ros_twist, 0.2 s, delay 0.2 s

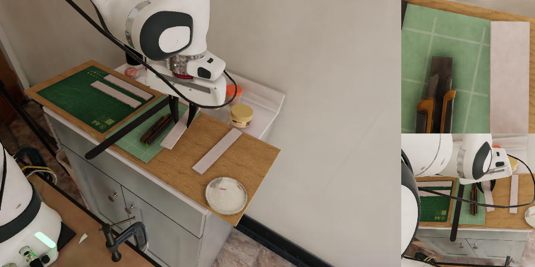R 404 -130 65, -1 0 -100, 16 -99 -1, 29. Camera -36 -420 533, 63 34 -70, 53 -85 7

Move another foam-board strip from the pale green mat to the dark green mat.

twist: {linear: {x: -0.025, y: 0.230, z: -0.001}, angular: {x: 0.00, y: 0.00, z: 1.13}}
gripper: {position: 0.022}
